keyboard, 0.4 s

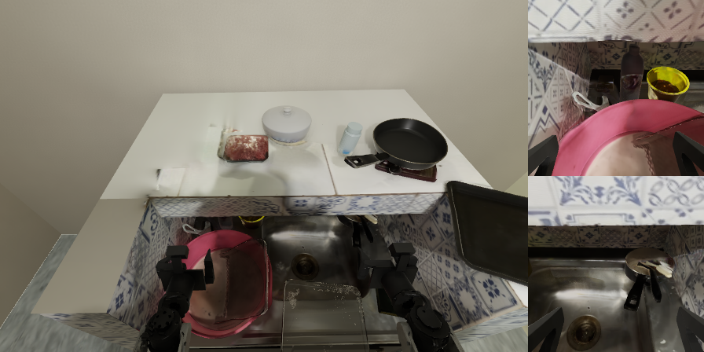R 303 601 293, -1 34 94, 100 0 1, 89. L -198 617 293, -2 35 93, 100 0 2, 89. Base. Camera 1032, 0 72 69, 100 0 0

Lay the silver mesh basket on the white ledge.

B 20 0 0.0
